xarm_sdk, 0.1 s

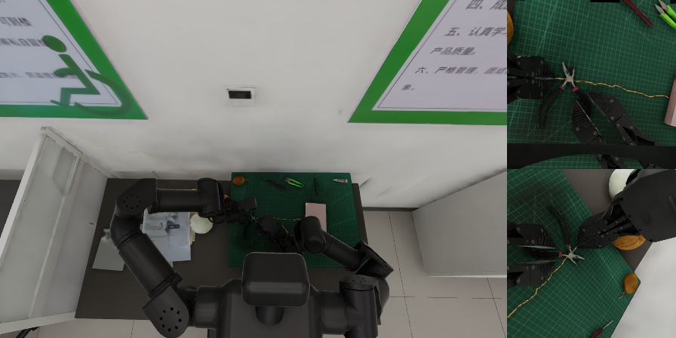R 296 6 31, 39 41 -82, 72 -69 -1, 21. L 328 85 21, 4 -28 -96, -99 -16 0, 0. Camera 71 45 1221, 39 0 -92, 2 -100 1
right.set_servo_cartesian([295.6, 6.2, 31.3, -179.6, -34.7, 46.0])
right.set_gripper_position(169)
left.set_servo_cartesian([328.3, 85.3, 20.9, 179.9, -16.4, -81.0])
left.set_gripper_position(0)

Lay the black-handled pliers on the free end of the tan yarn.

right.set_servo_cartesian([298.8, -4.2, 57.8, -180.0, -35.1, 45.6])
right.set_gripper_position(315)
left.set_servo_cartesian([328.3, 85.4, 20.8, 179.8, -16.4, -81.0])
